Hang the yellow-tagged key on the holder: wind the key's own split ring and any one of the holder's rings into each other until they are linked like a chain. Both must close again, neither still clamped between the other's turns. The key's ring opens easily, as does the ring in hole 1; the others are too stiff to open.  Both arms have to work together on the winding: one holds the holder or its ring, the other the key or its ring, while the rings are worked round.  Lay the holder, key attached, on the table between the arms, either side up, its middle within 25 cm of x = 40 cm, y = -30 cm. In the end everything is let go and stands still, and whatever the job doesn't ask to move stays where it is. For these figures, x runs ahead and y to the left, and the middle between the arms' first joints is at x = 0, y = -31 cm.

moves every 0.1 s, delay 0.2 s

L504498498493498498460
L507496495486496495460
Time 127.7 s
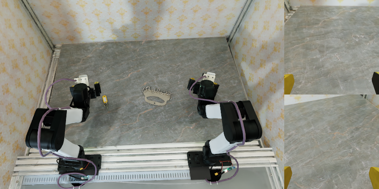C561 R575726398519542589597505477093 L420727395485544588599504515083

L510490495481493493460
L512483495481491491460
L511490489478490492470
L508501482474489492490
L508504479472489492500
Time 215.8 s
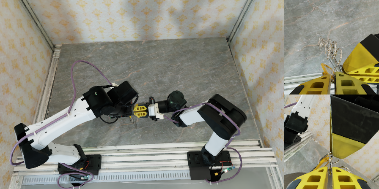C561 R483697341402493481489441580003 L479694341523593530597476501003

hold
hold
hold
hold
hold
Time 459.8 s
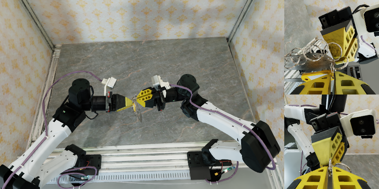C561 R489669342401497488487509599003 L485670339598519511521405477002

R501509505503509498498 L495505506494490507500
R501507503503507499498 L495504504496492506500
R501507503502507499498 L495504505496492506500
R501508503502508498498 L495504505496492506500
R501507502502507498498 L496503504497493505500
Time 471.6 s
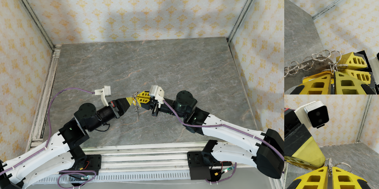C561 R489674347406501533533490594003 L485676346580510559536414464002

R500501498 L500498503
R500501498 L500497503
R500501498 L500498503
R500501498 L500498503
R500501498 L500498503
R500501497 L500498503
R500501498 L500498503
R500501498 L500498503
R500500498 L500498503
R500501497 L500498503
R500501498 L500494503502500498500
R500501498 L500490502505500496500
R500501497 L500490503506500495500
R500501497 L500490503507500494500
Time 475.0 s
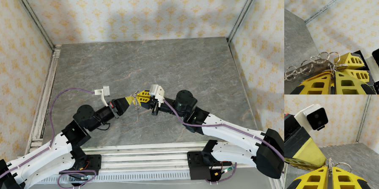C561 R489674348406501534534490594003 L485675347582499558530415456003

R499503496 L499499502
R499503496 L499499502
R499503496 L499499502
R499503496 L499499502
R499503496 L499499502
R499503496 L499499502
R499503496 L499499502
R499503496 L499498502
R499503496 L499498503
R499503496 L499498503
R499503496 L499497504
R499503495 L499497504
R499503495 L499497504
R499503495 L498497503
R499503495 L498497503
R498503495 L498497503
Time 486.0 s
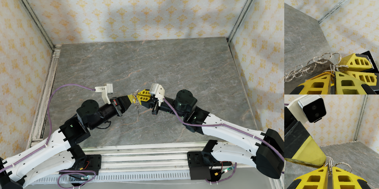C561 R488678345405508530529493595003 L482669353570508571548421462004

R504481509506505506498 L515527481492512507500
R504478510507506507498 L515530482491512508500
R504479510507506507498 L513529483492512508500
R503479508507505507498 L511528486492510507500
R503481508506505506498 L509524488493509506500
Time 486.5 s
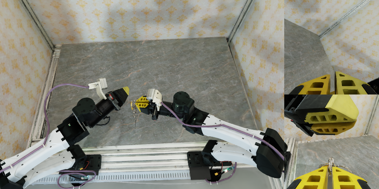C561 R488679344404508528527494596003 L482668352570508571548421461004

R502485505505503505498 L507520491494507505500
R502489503503502503498 L505514494496505503500
R501493502502501502498 L502509497498502502500
R501496501 L501504499
R501497500
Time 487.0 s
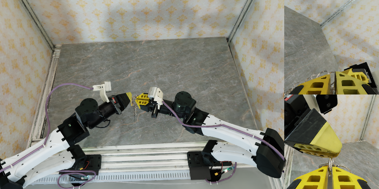C561 R488676345405503531530491595003 L484673349574516565550422462004

R501497500
R501497500
R501497500
R501497500
R500498500
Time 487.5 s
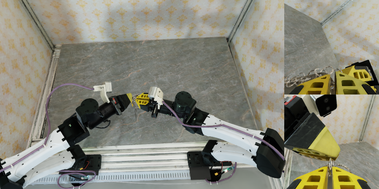C561 R488675345405502531531491595003 L484674349574516565550422462004

hold
hold
hold
hold
hold
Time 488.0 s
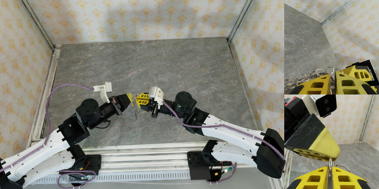C561 R488675345405502531531491595003 L484674349574516565550422462004

hold
hold
hold
hold
hold
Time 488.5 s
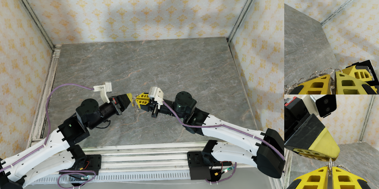C561 R488675345405502531531491595003 L484674349574516565550422462004

hold
hold
hold
hold
hold
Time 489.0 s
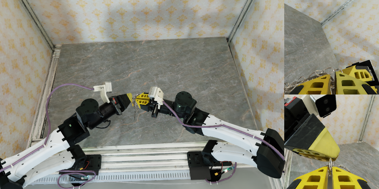C561 R488675345405502531531491595003 L484674349574516565550422463004

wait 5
L499499500
hold
L498498499
L498497499
L496496498
L495496497
L493496496
L492496495
L492496494
R500502500 L492496495
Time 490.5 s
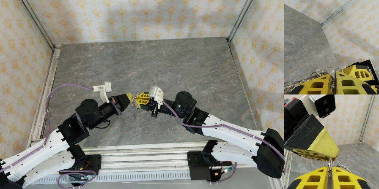C561 R488674346405502531531491595003 L483673349574516565550422463004

R500503500 L491496494500500500507
R500503500 L491496493500500499507
R500503500 L490497492
R500503500 L491499492
R500503500 L491502492
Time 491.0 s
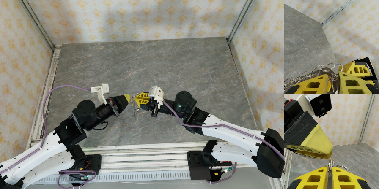C561 R488674346405502531531491595003 L481672347574515565549422462010

R500503500 L491503492
R500503500 L493502494
R500503500 L494501496
R500503500 L496501498
R500503500 L496501499
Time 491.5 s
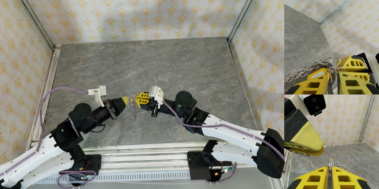C561 R488674346405502531531491595003 L480672345575514564548422461010

R501503500 L496500499
R501503500 L495500500
R501503500 L496500500
R500502500 L497499500
R500502500 L498500501
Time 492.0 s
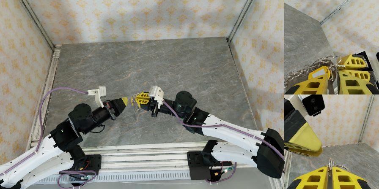C561 R488674346405502532531491594003 L479672344575515565549422462010

R500503500
R500502500
R500502500
R500502500
R501510500497500495498
R501517500494501490498
R502518499493501487498
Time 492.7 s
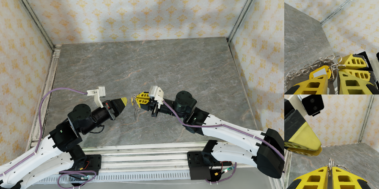C561 R488675346405503532531491595003 L479673344575515565549421462010

R502513499493501486498
R502501498494501487498
R503493498495501487498
R504492498494501486498
R506495498494502484498
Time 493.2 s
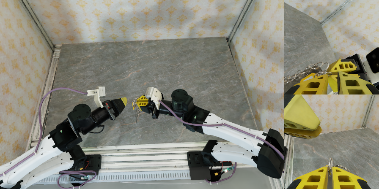C561 R489680346407522531530495595003 L479673344575515565549421462010

R506499497493502483498
R505502497492502481498
R504505496491501480498
R504507496490501479498
R504507496491501479498
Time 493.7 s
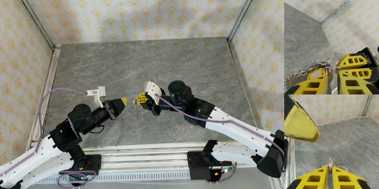C561 R490677346413540530532497595003 L479673344575515565549421462010

R504506495491500480498
R504505495491500481498
R505504495492500481498
R504503494492500482498
R504503494493500483498
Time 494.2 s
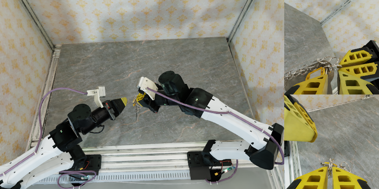C561 R490676346422557527532500595003 L479673344575515565549421462010

R504503495494500485498
R503503495494500487498
R501501496496500489498
R499498497497499492498
R500499496498499494498
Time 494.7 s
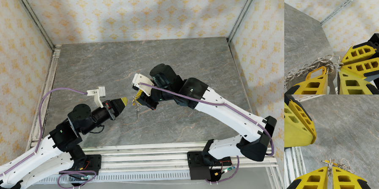C561 R489674347430568523533501594003 L479673344575515565549421462010

R501501496499499495498
R502502496499499495498
R501501496499499496498
R501500496499499497498
R500500497500499497498
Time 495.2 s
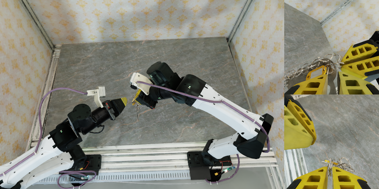C561 R489674347433570522533502594003 L479673344575515565549421462010

R500500497
hold
hold
hold
hold
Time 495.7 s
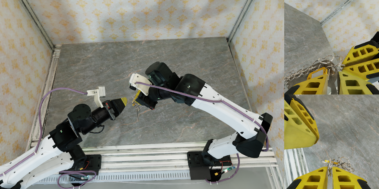C561 R489674346434572522532501595003 L479673344575515565549421462010

hold
hold
hold
hold
hold
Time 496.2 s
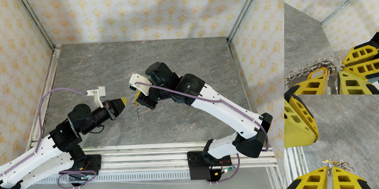C561 R489674346434572522532501595003 L479673344575515565549421462010

hold
hold
hold
hold
hold
